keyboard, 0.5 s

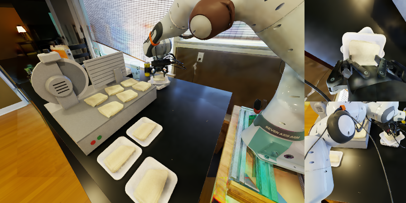R 43 399 872, 4 100 7, -100 4 -5, 83. Camera 473, -2 59 80, 100 4 0

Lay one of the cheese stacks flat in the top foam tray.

> f14 x1
